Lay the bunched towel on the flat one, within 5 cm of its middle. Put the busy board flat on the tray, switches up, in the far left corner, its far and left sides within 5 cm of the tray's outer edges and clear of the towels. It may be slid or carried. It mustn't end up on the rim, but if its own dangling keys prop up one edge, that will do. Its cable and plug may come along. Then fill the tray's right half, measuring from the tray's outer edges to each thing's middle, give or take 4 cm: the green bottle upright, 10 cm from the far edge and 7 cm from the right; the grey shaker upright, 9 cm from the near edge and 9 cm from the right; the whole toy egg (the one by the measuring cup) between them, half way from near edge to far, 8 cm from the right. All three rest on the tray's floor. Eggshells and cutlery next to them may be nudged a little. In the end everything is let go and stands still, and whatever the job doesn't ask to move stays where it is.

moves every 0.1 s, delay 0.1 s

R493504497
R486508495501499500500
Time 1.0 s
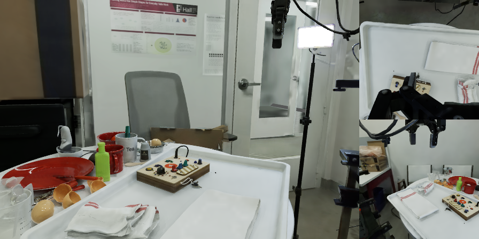C511 R555489389496599488464488407088e642381322

R467519488501497500500
R450528482502496500500
R434538475502496500500
R424545473502496499500
R419548473502496499500
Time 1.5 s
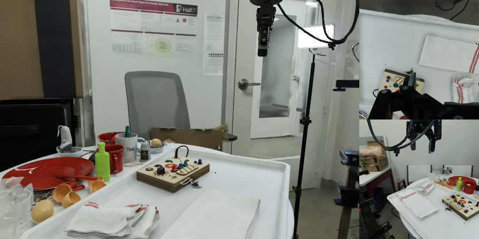C511 R543497383496599490470490405088e633381326

R417548476503496498500
R416548478503496498500
R415547478502497499500
R413547478502497499500
R413548477502497500500
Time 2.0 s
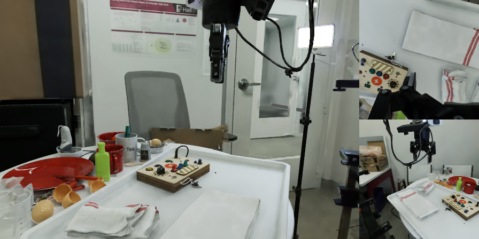C511 R516513372499600494478494403088e607384332

R413548477502496500500
R412549476502496500500
R413550477502496500500
R413551477503496500500
R422555481503497500500
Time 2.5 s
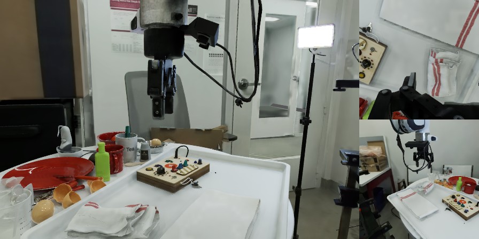C511 R489530361500600497485497401088e581396334

R432559486504497500500
R447564492503498500500
R459567498503499500500
R471558502
R479547504
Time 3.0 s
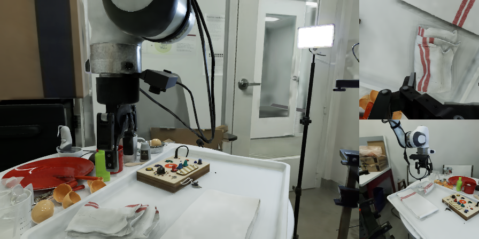C511 R471551354501600498489498401088e562414334

R484528504
R486512504
R488501503
R490497503
R492497502
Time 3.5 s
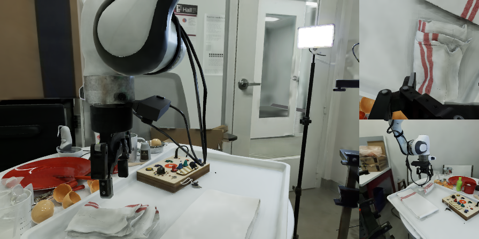C511 R468561355502600499489499401088e557422334

R494498502
R495499502
R497500501
R498501500
hold
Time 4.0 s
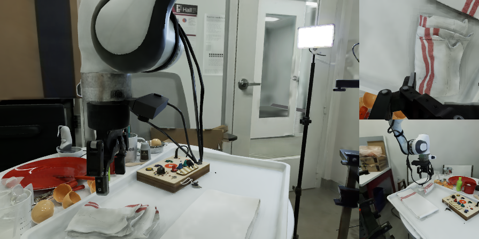C511 R466560355501600500489500401088e557423334

hold
hold
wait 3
R502512500
R503523501500498500500
R503540501
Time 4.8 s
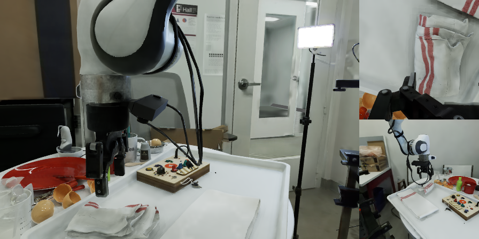C511 R466562355501600500489500401088e556424334

R501552501
R499554501
R497552501
R496543502
R495535502
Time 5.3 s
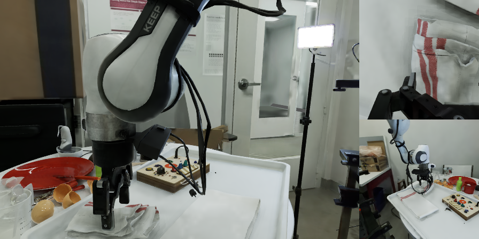C511 R468579355502600500489501401088e552434335

R494521502
R494510502
R495503502
R497500502
R498499501
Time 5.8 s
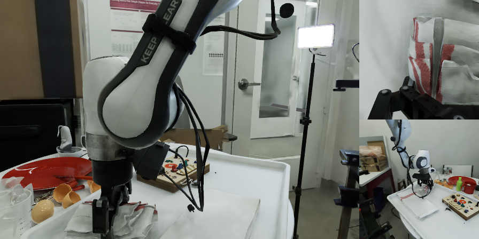C511 R467586355501600501489501401088e550441336

hold
hold
hold
hold
hold
